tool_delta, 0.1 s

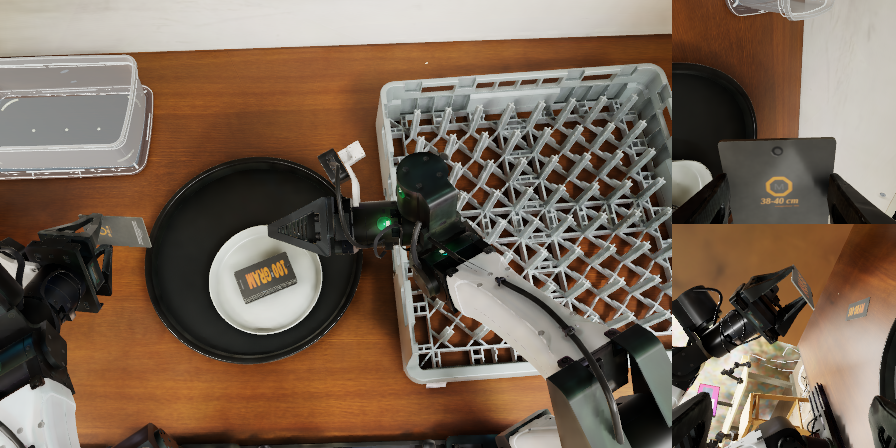R -77 650 253, -100 10 -3, 8 93 35, 78. L -328 684 260, 13 52 85, -1 -85 52, 49. Camera 900, -2 93 37, 100 2 0

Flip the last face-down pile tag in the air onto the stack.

R483492516512481533499 L431500480481472504497
